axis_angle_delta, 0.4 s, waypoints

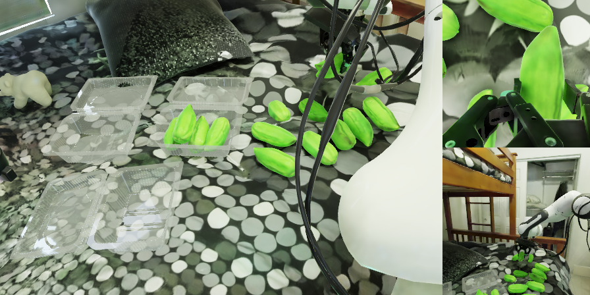R 757 57 105, 10 13 -99, 68 72 16, 49. Camera -250 176 724, 72 16 -67, 13 -99 -10

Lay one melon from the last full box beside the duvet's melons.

position: 4.8 -5.3 -2.5; rotation: 0.30 0.01 -0.96 8.4; gripper: 0.8
